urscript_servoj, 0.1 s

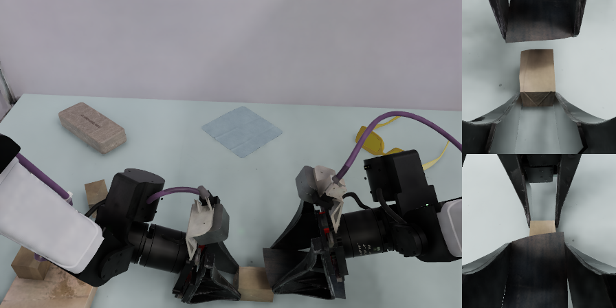R joints 19 103 47 8 -67 -41, 284 -51 75, -6 95 -30, 100 4 -8, 61. L joints -27 114 43 33 58 32, 287 12 26, 0 -95 -32, -100 0 1, 38. Camera -34 7 565, 75 3 -67, 5 -100 1
servoj([0.3271, 1.8020, 0.8134, 0.1362, -1.1708, -0.7235]) # right
rq_move(77) # right
servoj([-0.4764, 1.9892, 0.7471, 0.5795, 1.0048, 0.5627]) # left
rq_move(144) # left

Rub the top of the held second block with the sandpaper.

servoj([0.3458, 1.7888, 0.7951, 0.1978, -1.1339, -0.6845]) # right
rq_move(129) # right
rq_move(255) # left
